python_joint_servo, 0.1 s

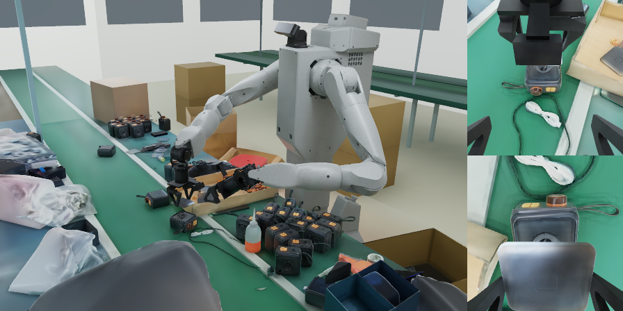R joints -66 -5 85 54 19 -15 78, 658 120 117, 0 0 -100, 82 57 0, 73. L joints 2 46 -11 -104 20 30 45, 563 249 186, 48 -65 -59, -81 -58 -1, 90. Camera 1008 1701 902, -32 -88 -34, -94 34 0
right.servo_j([-1.151, -0.088, 1.481, 0.949, 0.326, -0.269, 1.364])
right.gripper.move(0.073)
left.servo_j([0.028, 0.801, -0.191, -1.812, 0.347, 0.532, 0.777])
left.gripper.move(0.090)

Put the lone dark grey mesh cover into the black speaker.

right.gripper.move(0.066)
